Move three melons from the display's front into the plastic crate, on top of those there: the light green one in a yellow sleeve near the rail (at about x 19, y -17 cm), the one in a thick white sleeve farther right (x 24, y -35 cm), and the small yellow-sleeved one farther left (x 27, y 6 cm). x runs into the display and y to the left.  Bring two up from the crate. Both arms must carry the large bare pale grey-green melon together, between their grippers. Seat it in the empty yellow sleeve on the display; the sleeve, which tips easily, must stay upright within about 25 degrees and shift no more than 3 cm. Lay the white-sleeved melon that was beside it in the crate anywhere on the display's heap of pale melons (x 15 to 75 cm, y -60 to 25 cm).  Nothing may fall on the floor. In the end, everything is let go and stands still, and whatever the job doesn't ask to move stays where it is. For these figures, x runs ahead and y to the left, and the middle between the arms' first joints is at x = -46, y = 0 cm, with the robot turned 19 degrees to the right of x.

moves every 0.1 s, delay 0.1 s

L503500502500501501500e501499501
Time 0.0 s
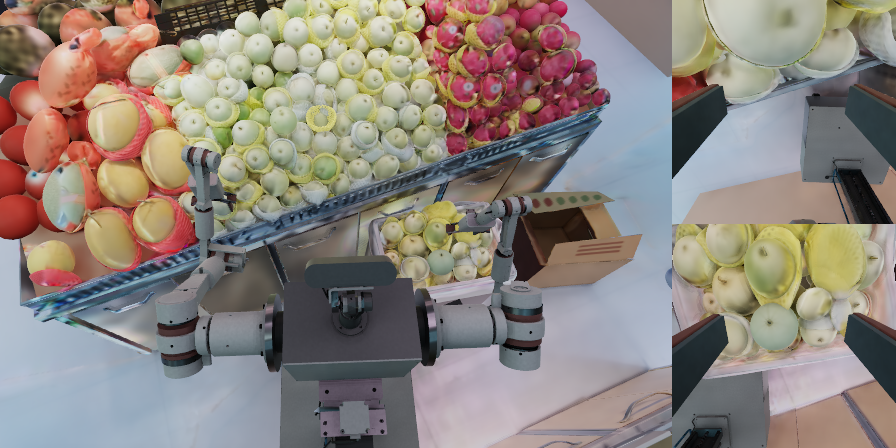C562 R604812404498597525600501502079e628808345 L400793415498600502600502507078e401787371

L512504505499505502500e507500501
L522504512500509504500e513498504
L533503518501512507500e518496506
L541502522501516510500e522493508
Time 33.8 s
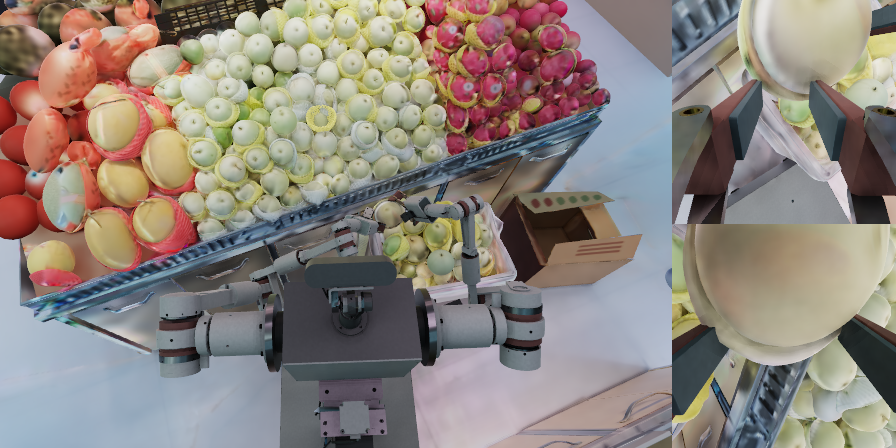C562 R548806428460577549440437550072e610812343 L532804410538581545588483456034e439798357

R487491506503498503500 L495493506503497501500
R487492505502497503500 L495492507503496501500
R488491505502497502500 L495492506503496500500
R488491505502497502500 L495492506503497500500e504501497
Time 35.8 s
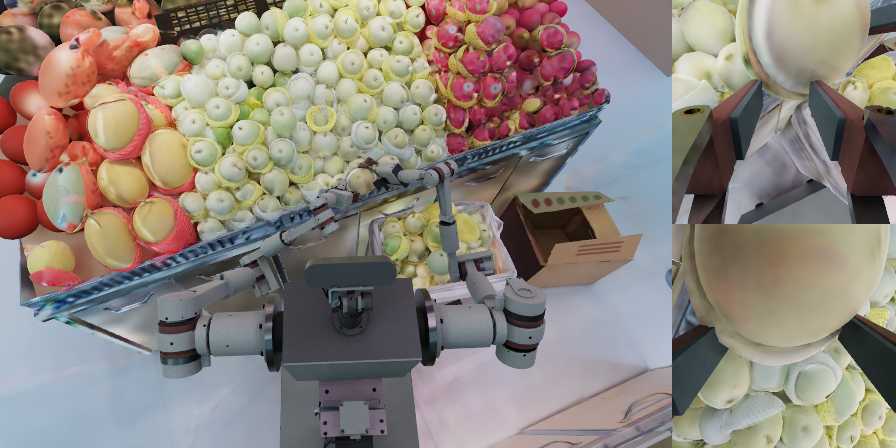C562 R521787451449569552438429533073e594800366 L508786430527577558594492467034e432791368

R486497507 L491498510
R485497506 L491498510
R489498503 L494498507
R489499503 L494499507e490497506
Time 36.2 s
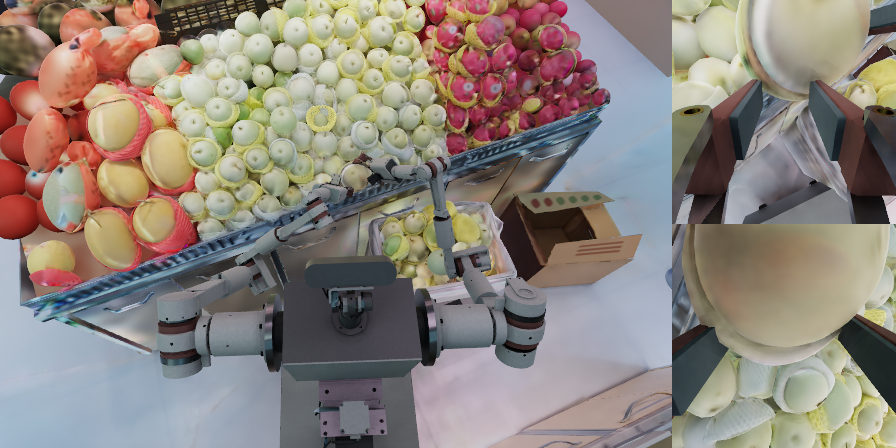C562 R517786455449568553438429533073e591798368 L504785434527577558594492467034e428790369

R487500505 L492501509e487497506
R486500506 L490501511
R485500506 L491500510
R485500506 L491500510
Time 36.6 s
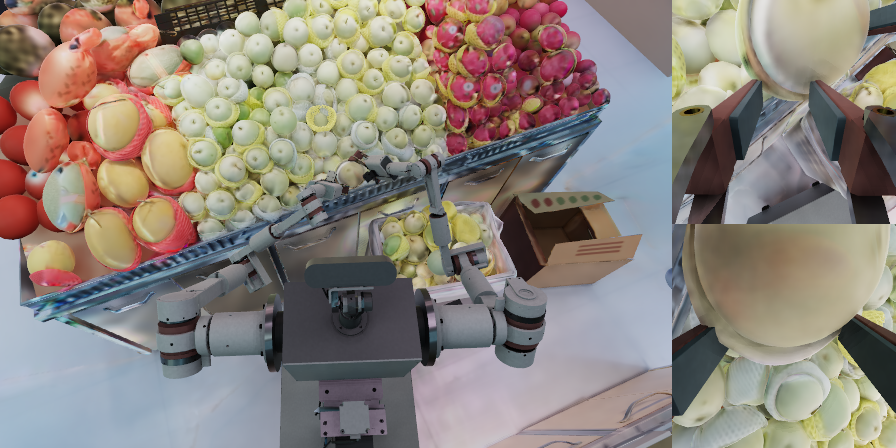C562 R513787458449568553438429533073e589796369 L500786437527577558594492467034e424790370

R486500506 L490501510
R489499503 L494500507
R489500503 L494501507
R487501506 L492502509
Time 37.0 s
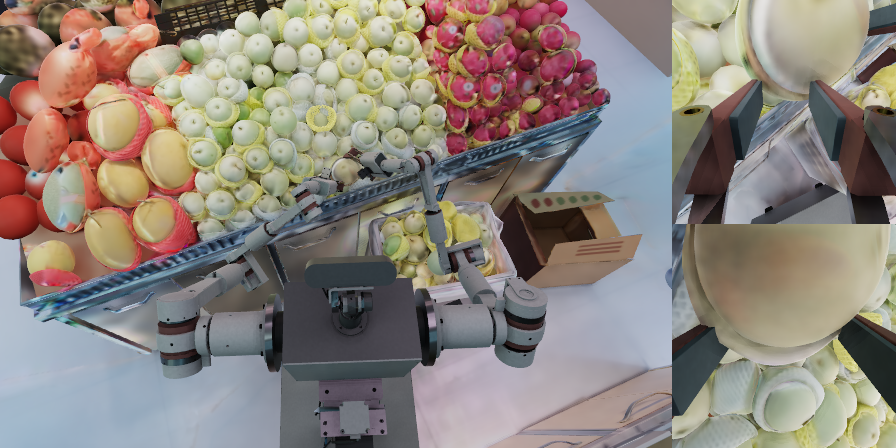C562 R509787461449568553438429533073e586795371 L496787440527577558594492467034e420790370

R486501506 L491502510
R486501506 L491502510
R485502505 L490502510
R485502505 L490502510
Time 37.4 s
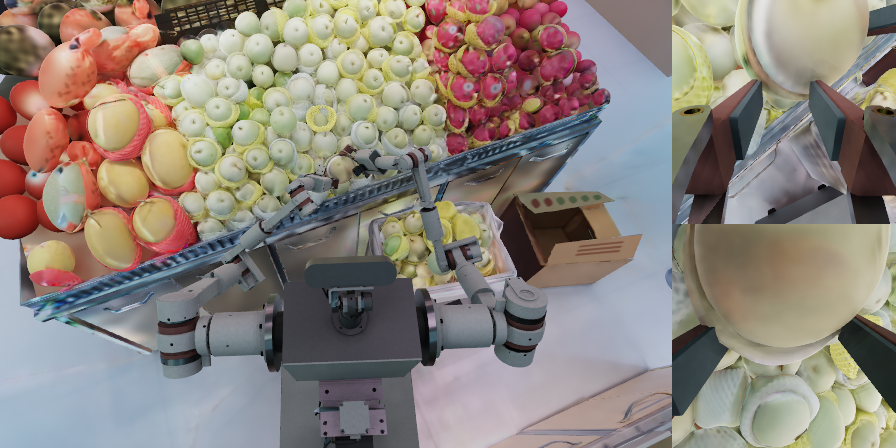C562 R504789465449568553438429533073e584793372 L492788444527577558594491467034e417790370

R489500503 L494501507
R490501503 L495502506
R487504505 L493504508
R486504505 L491505509e487499501
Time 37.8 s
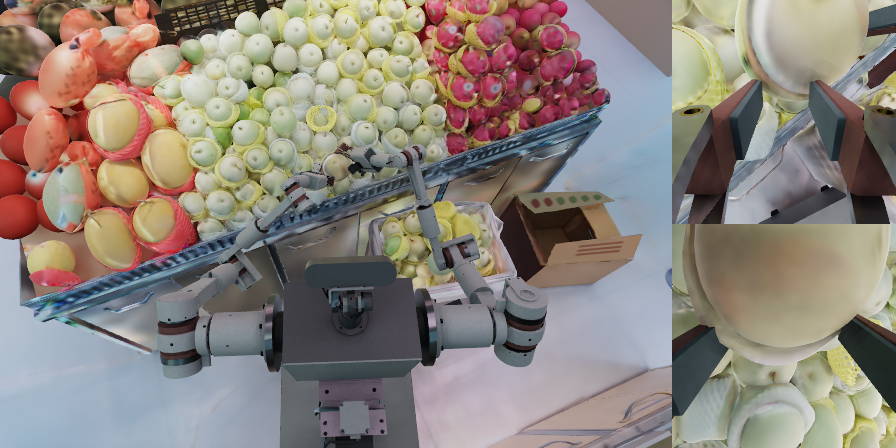C562 R501790468449568553438428533073e582792373 L488789447527577558594492467034e414790370

R487504505 L491505509e487499501
R486504505 L491504510
R487504505 L491504509
R490502502 L494503506
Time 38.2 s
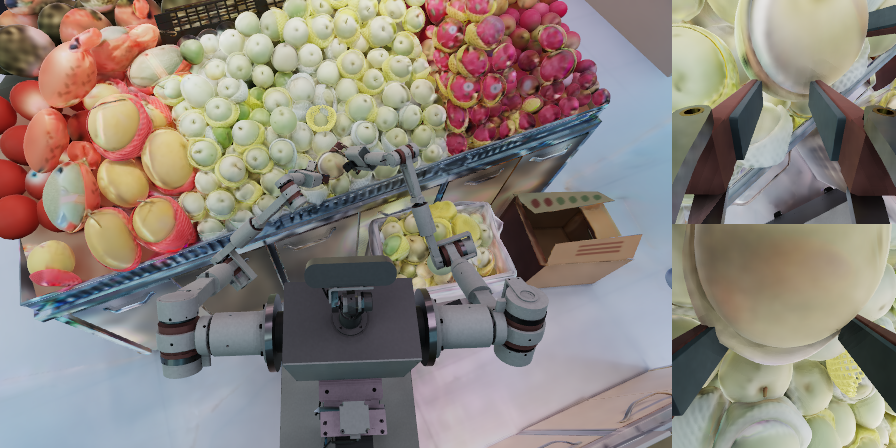C562 R497792471449568553438428533073e580791373 L484791451527577558594492467034e409790370

R492504500 L497505505
R492506501 L497507505
R492507500 L497508504
R493506499 L498507503
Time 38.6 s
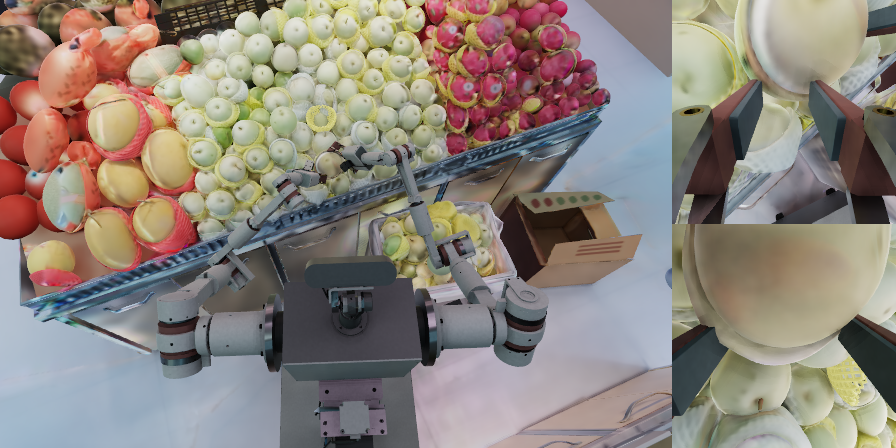C562 R495795473449568553438429532073e579790373 L482794452528577558594491467034e407791369

R493505499e503500501 L498506503
R493504499e503499502 L498505503
R495504500 L498505502
R494504499 L499504502
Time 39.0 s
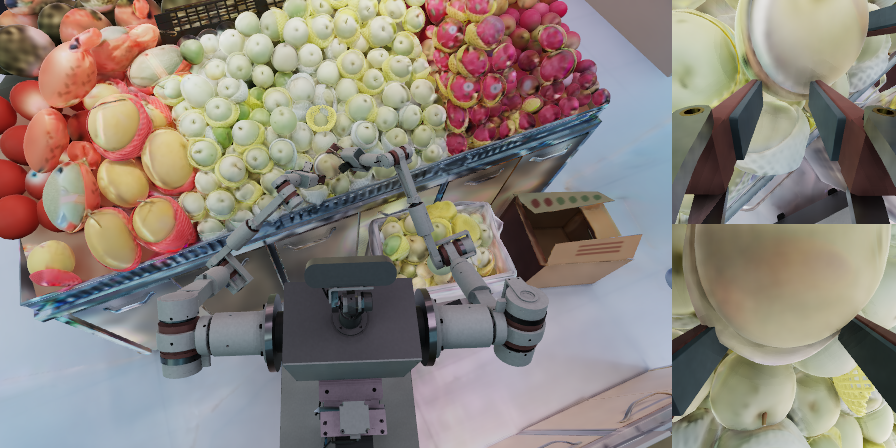C562 R494798474449568553438429533073e579791373 L481797453527577558594492467034e406792367

R494503498 L499503503
R494502499 L499503503
R495502498 L500503502
R496502497 L500503501
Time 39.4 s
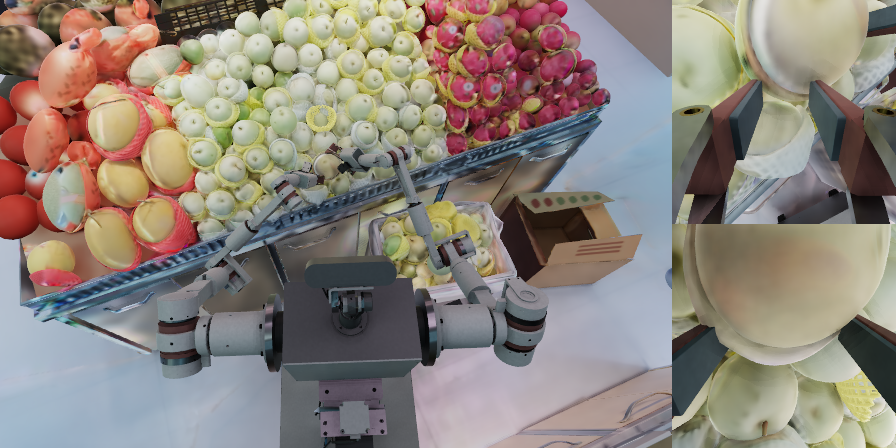C562 R493799475449568553438429532073e579791373 L480798454527577558594491467034e405793367

R496502498 L501503501
R495501498 L501503501
R495501497 L500502500
R496501497 L500502500
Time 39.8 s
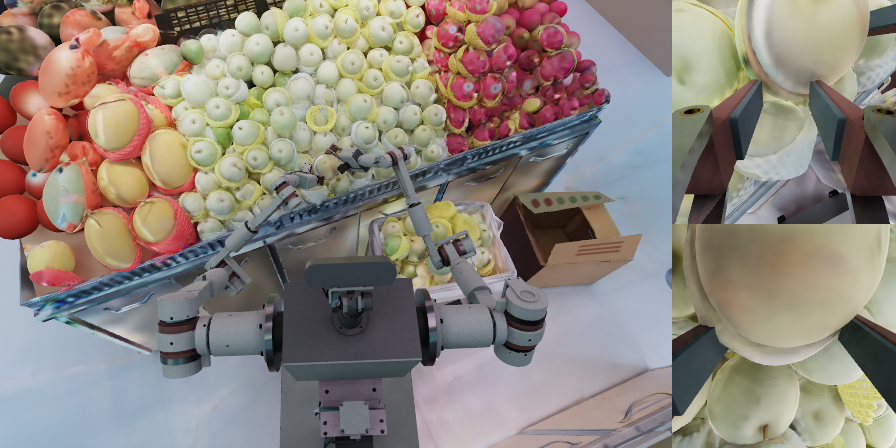C562 R493800475449568553438429532073e579791373 L480799454527577558594491467034e405794366

R496501498 L501502501
R496500498 L501502501
R495500497 L501502501
R495501498 L501502501
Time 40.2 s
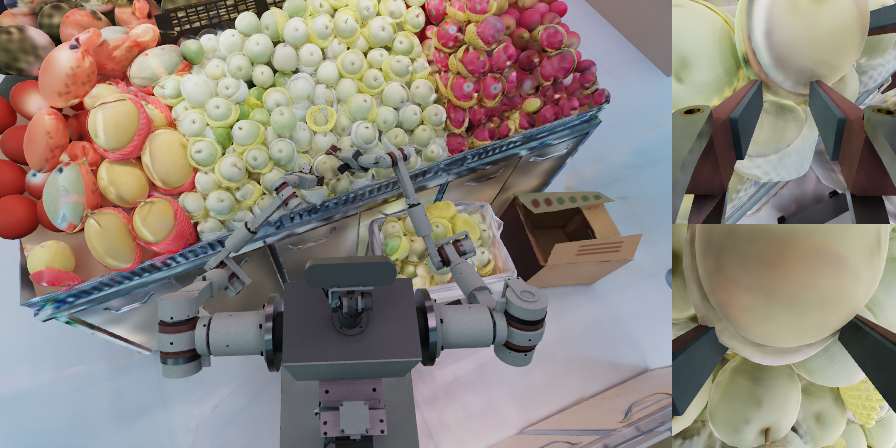C562 R493801475449568553438429532073e580791373 L480800454527577558594491467034e404794366

R496501498e504499502 L500502500
R496501497e504499502 L500502500
R496501497 L501502501
R495501498 L501502501
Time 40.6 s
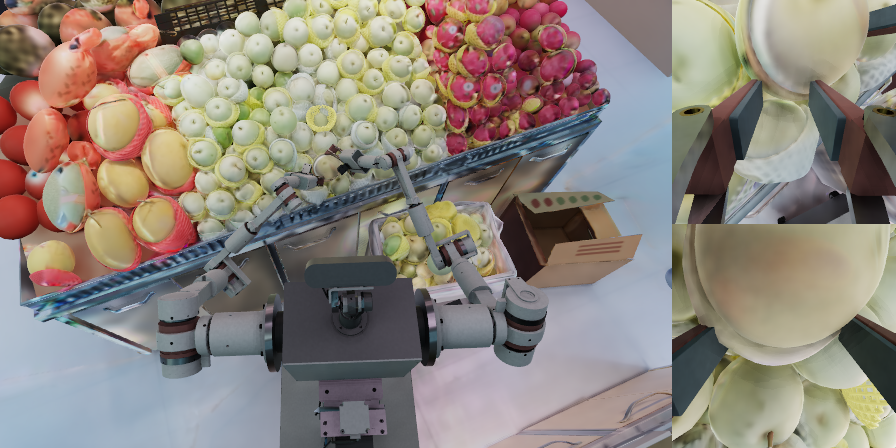C562 R493801475449568553438428532073e581791373 L480801454528576558594491467034e404794365

R495500498
R496499497
R496499497
R495499497
R495499497
R496499497
R496499497
R496499497
R496499497
R498498500 L499501500
R501498502 L498503499
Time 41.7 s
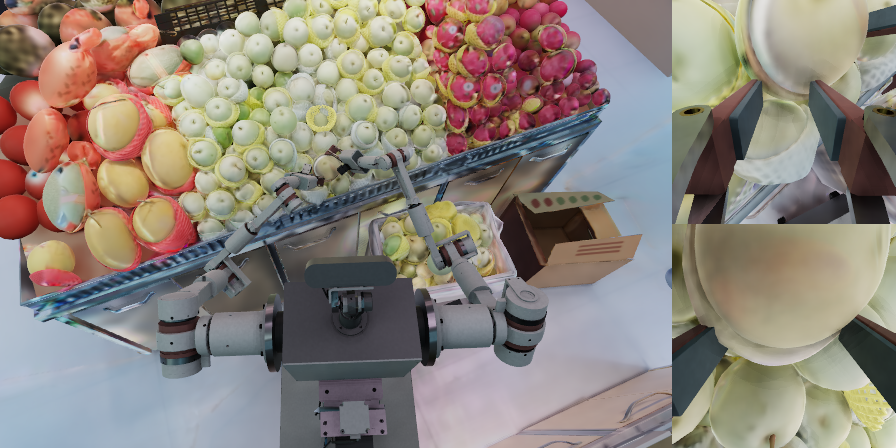C562 R493802475449568553438428532073e581791373 L480801454528576558594491467034e404794365

R502498502 L498503498
R502498503 L498503498
R503495504 L497498496
R505491505 L495494494
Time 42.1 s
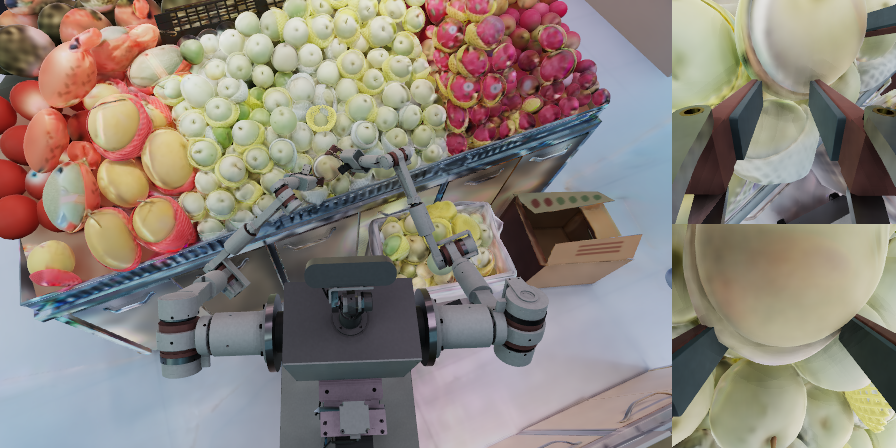C562 R493802475448568551439428533073e581791374 L480801454528576559594491467034e403795365

R505484502 L495486493
R505479499 L496480493
R507469497500500500461 L497469493
R508461495500500500461 L497461491
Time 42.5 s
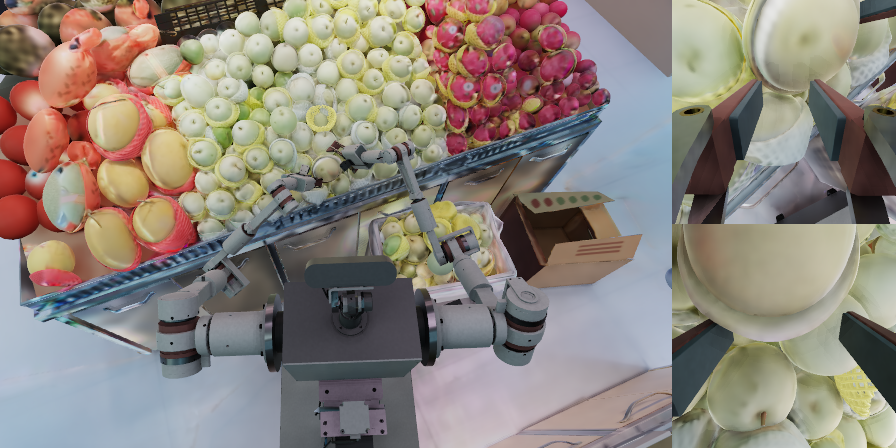C562 R495794474448569550438429534062e583788376 L478794450528576558594491467034e404793367

R520461487501504502473 L515460486505506502500
R532464478502507503492 L535463481510513504500
R536465475502507503500e507509492 L540465478510515504500
R537466475501508503500e503506494 L539465478509514504500
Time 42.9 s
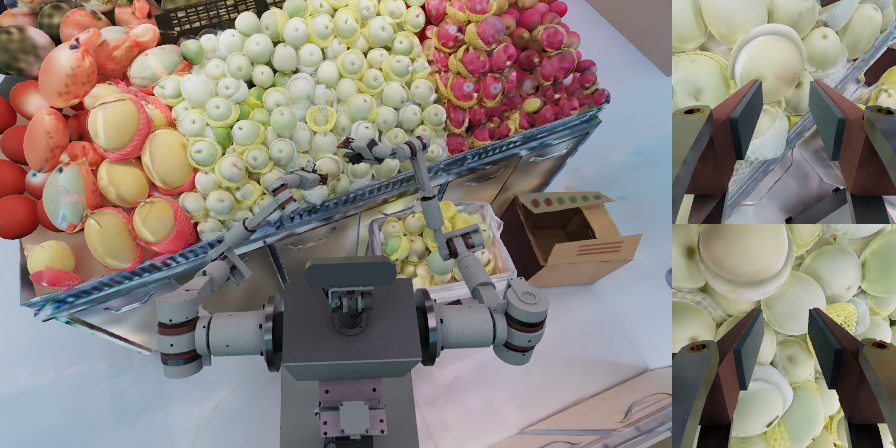C562 R507775467449566556444426536033e586787378 L489778443533572561588499453034e409786374

R536465475501508503500 L540464478510514504500
R536465475501508503500 L540464478510514504500
R520479486501504502500 L523479487505508502500e519491505
R504494498 L505494497e509501499
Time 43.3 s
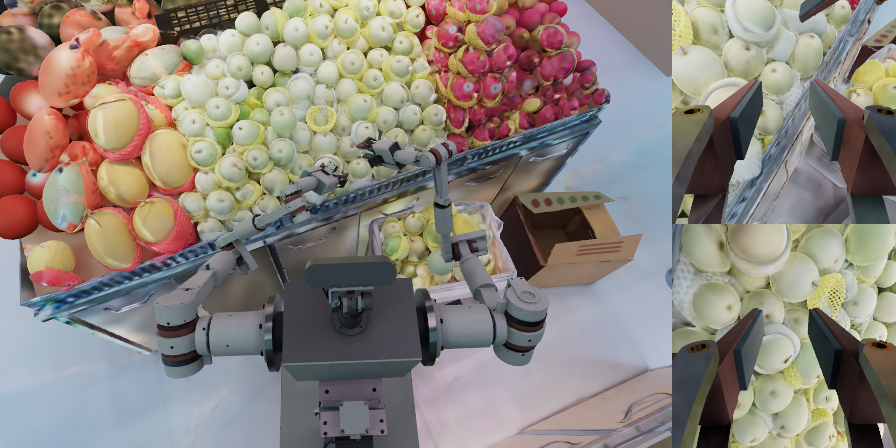C562 R520763458452563561452423542033e588788377 L505763435541566563578510438034e416779379

hold
hold
hold
L503503501501501501500e501501499
L510510502501503502500e502506495
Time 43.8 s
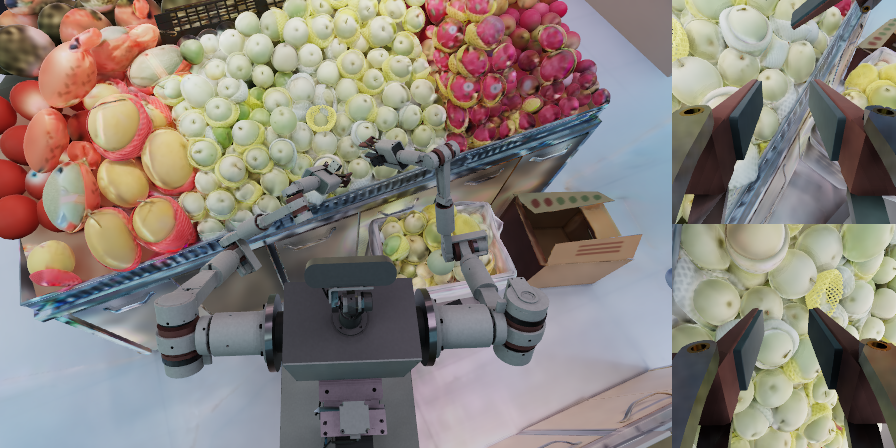C562 R520763458452563561451423542033e588788377 L505763435541566563578511438034e418780378

L519521503502507502500e504513490
L528531503503510503500e506520484
L534541501504512504500e509524479
L541548499506514505500e510527474
